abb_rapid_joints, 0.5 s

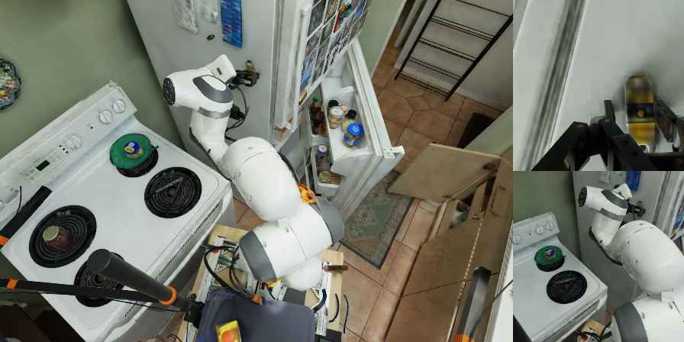R joints 35 -28 7 -126 -63 114 75, 485 194 498, 80 -42 -43, 36 91 -21, 44. Camera -249 -5 1138, 50 12 -86, 24 -97 0
MoveAbsJ [34.8,-28.4,7.3,-126.0,-63.1,113.6,74.5], vmax, fine, tool0;
g_MoveTo 44.1;

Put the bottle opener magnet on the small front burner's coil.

MoveAbsJ [34.9,-27.6,6.5,-125.8,-64.9,115.6,75.5], vmax, fine, tool0;
g_MoveTo 4.1;
